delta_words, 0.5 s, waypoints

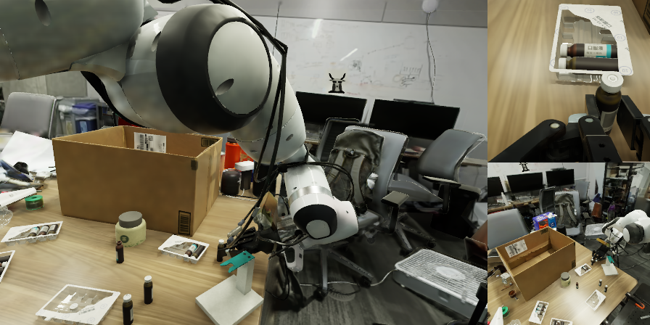R -15 412 573, -86 48 19, 22 0 98, 17. Camera 449, 2 27 96, 100 -9 0

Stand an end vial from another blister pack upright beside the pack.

R left 5 down 5 away 8 cw 1 open 15
